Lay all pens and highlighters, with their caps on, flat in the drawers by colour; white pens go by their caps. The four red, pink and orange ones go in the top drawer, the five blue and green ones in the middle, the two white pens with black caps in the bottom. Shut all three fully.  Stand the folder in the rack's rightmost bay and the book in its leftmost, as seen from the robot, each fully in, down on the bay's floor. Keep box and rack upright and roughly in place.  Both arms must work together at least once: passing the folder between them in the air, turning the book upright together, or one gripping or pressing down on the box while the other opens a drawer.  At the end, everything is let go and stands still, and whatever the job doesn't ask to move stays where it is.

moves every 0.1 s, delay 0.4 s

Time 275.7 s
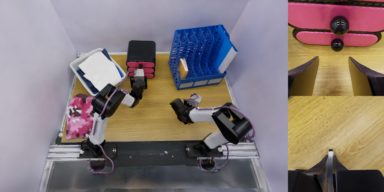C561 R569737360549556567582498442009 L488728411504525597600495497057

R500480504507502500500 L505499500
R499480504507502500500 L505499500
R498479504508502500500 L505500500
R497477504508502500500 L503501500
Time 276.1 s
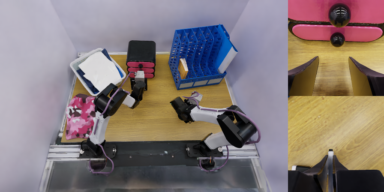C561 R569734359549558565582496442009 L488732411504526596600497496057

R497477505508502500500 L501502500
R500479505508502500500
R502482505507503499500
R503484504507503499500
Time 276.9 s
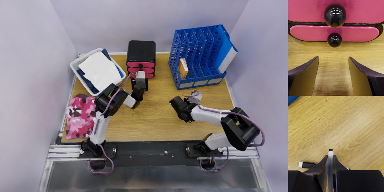C561 R567730359548558566582498443009 L489731411505525597600497495057

R504493503504502498500
R503497501502501498500
R502499501
hold
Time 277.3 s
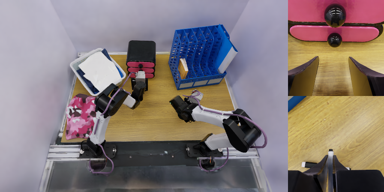C561 R567728360547556568582501442009 L489731411505525597600497495057

hold
hold
hold
L501501508
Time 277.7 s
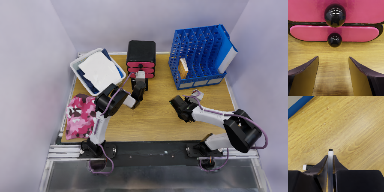C561 R568726360549554569581501441009 L489731411505525597600497495057

L502503516499501501500
L503502523
L503499526
L498496526500500500500
L496496525
L497498517
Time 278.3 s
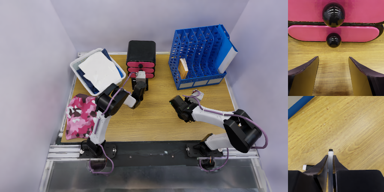C561 R568726360549553569581501441009 L490732412506525597600497495057

L498500510
L498501505499500501461
L498501504499500501461
L498500504499500501472
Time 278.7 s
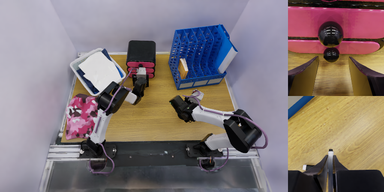C561 R568726360549553569581501441009 L491731419506524597600496495057

L500499504499500500489
L500499504499500500488
L500500503499500500488
hold
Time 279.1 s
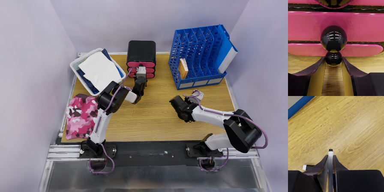C561 R568726360549553569581501441009 L490732420505524597600497495030

hold
hold
hold
hold
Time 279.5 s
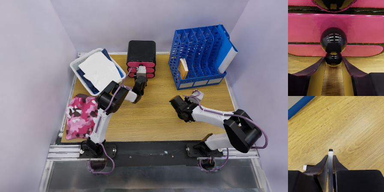C561 R568726361549553569581501441009 L491732421505525597600497495030

hold
L497496486502499499490
L495494471503497498490
L495494470503497498490
L492494459502496498490
L492494455502495498490
L491494450502495498490
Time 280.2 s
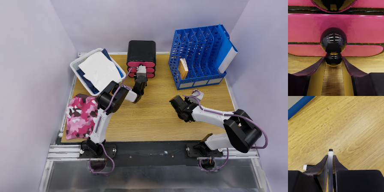C561 R567726361549554569581501441009 L491732421506525597600497495030

L491495447501495498490
L490496447501495498490
L490496448501495498490
L491497447501496499490
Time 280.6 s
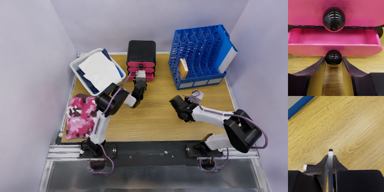C561 R567726361549554569581501442009 L490732411506524597600496495030

L491498446500496499490
L491498459500496499490
L493499464500498500490
L495500468500499500490
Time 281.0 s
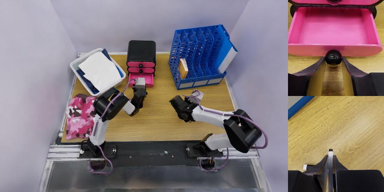C561 R567726361549554569581501442009 L489731396506524597600497495030

R489496509499497499500 L494500472
R479492519498494499500 L494500477
R474490523498493499500 L495499484
R469486527499491500500 L495499486500500500527
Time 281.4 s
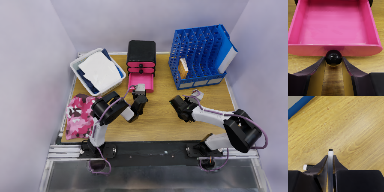C561 R567726361549554569581501442009 L489731388506525597600497495030

R467486528499491500500 L495499487500500500527
R465486529498490500500 L494499487500499500523
R463485531499490500500 L496497491
R462485530499490501500 L497494496
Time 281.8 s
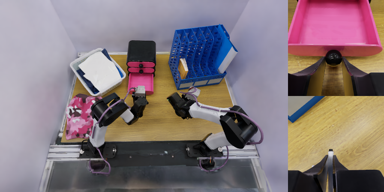C561 R563725365547554569583499444009 L489731385506525597600497495031

R464485528499490501500 L497496499
R463485529499490501500 L497498500
R463485529499490500500
R464486528498490500500
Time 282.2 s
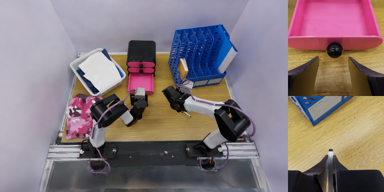C561 R554721374542555572587498451009 L489732381506526596600498494056

R463486528498490500500 L496496491500499500500
R463486527498490500500 L491492481499497501500
R468488523497491499500 L489490477499496501500
R469490522497491499500 L481490474499495501500
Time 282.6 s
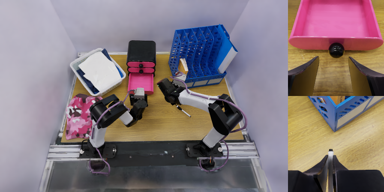C561 R544717384536556575591498458009 L488731381505525597600497496056

R470490520497491499500 L471496472498493502500
R471491519497492499500 L465503472497493504500
R468490521497491499500 L464503473497493505500
R466490523498490500500 L464502475497493505500
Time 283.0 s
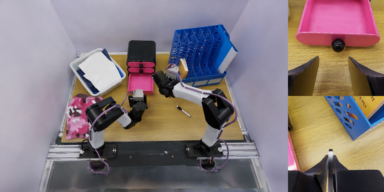C561 R534713394529556577594500465009 L486727376504523597600495497056

R468492520498490500500 L467504478497493505500
R466499518498489500500 L468504481497493506500
R463504517498488500500 L469505483496493506500
R460507518499487501500 L468506484495493507500
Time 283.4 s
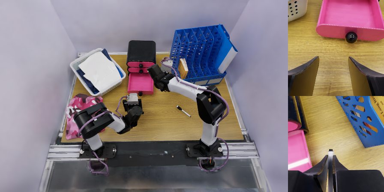C561 R525710402524557579596499471009 L477725368498523597600495503056

R458515515499487502500 L464503485495492507506
R457518513500487503500 L461502485495491508506
R466511510502490503500 L467506488495493508505
R471508508502492503500 L466506490495492509500
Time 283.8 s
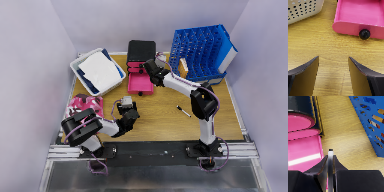C561 R516710409517558580598499480009 L469722362493523597599494509056

R477503507502494503500 L466506492495492509500
R480500508503495504500 L466506493495492508500
R483498506503496503500 L468502495496492506506
R486496504502497503500 L473503495496493506506
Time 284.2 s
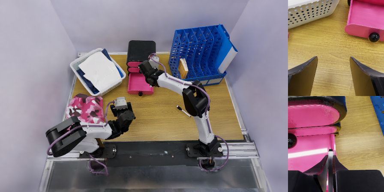C561 R508718412510561579599497489009 L462719359487523596599493515062

R487494503502498503500 L476504496496494506505
R488493503503498503500 L480506496496494506500
R489494502502498503500 L481507497496495506500
R489495502502498503500 L482507497496495506500
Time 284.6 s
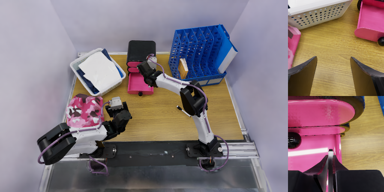C561 R506720413508561579600498492009 L455716358482523596598492521065

R490495502502498503500 L482505497496495506500
R492496502502499502500 L482505497496495505500
R496497502 L484506497496496506500
R499499502 L487508498496496506500
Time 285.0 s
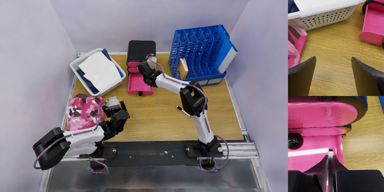C561 R505720413506561579600498493009 L451714357478523595597491525068

L490509498496497506500
L491510498495498506500
L492510498495498506500
L492510498495498506500
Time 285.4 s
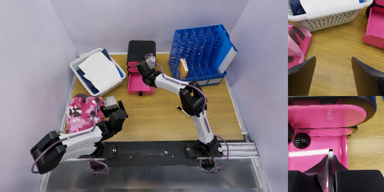C561 R502719413504559580600500494009 L449713357476522594596490527068

L494508499496499505500
L496505499498499503500
hold
hold
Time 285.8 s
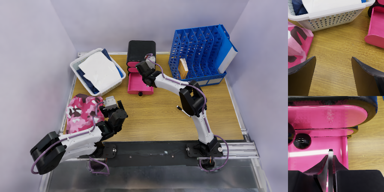C561 R502719414504559580600500494009 L448714357474523594596492528068

hold
R498496509506500501500
R495492517512499502500
R496506516511500502500
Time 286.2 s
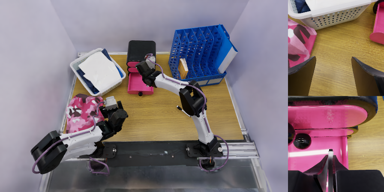C561 R502719414504559580600500494009 L447715357473525593596496529068

R500523509506501500500
R504538503
R507543500499502497500
R509538498499502497500
R509531498499502497500
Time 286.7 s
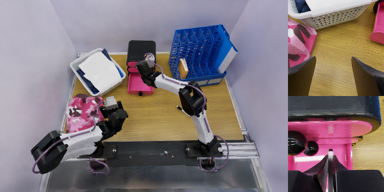C561 R500717417501553585600504497009 L446715357472525593596496529068

R508519498
R507511499
R507506498500502499512
R507505498500502498512
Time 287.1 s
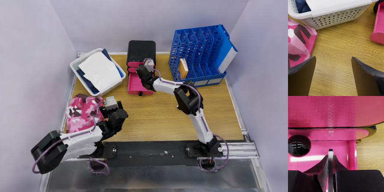C561 R500730417502554584600502497009 L446715357472524593595496530068

R508506498500502498510
R508506498
R507506498
R505503498
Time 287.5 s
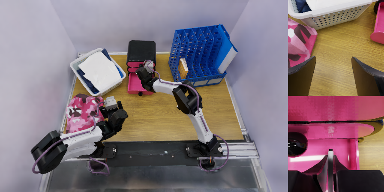C561 R500731417502554584600502497014 L446715357472524593595496530068

R505488496498500498500
R506474492497500497500
R505454488498497498500
R502431485501495501500
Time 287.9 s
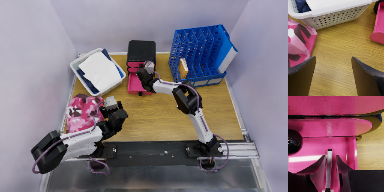C561 R501732417503554584600501496020 L446715357472524593595496530068

R499430489503496503500
R503441487505492505500
R507464481504488505500
R514487473501485502500
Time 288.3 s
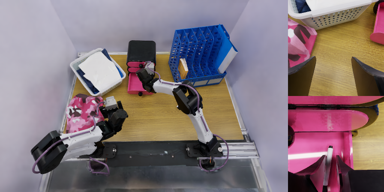C561 R503732415505557582600497496020 L446715357472524593595496530068

R514489473502483503500
R514482476504483505505
R516477478505482507505
R516476477505481508505
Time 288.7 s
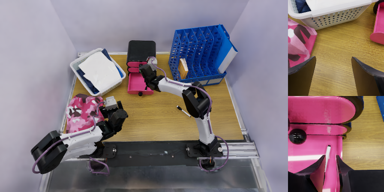C561 R506719410500554584600498501020 L446715357472524593595496530068

R515478475505479507500
R506479483505483507500
R505482481505482506500
R506485479504481506500
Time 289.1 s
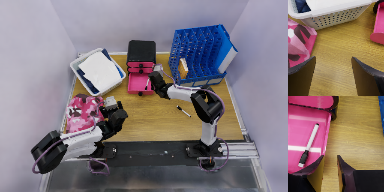C561 R515722400491556582599496514024 L446715357472524593595496530068

R509488477503482505500
R512487476503481505505
R510486475504480505505
R512490471504478504500
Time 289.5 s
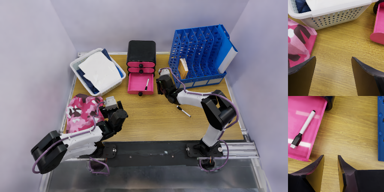C561 R523723391477556580596498529025 L446715357472524593595496530068

R513492469503478504500
R513492468503477504500
R513494467502477504500
R506492474502480504500
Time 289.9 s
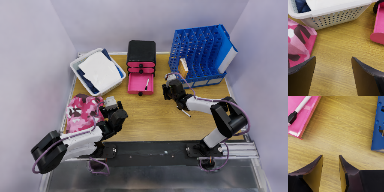C561 R531724383469557576592498538030 L446715357472524593595496530068

R506495472501480504505
R509499468500479503505
R517505460498479503500
R510503467498482503500
